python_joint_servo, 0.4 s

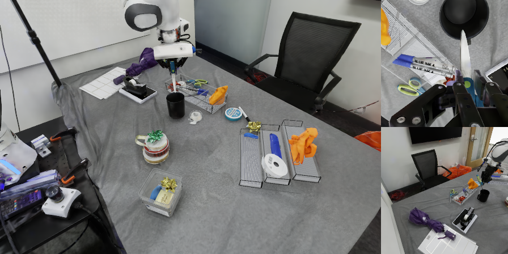R joints -3 24 -2 -109 22 138 -81, 659 -10 206, 13 23 -96, -86 51 0, 20. Camera 255 -730 624, 41 62 -67, 81 -58 -4
arm.servo_j([-0.047, 0.423, -0.033, -1.896, 0.392, 2.402, -1.405])
arm.gripper.move(0.020)

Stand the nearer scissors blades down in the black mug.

arm.servo_j([-0.071, 0.471, -0.029, -1.932, 0.429, 2.476, -1.474])
arm.gripper.move(0.000)
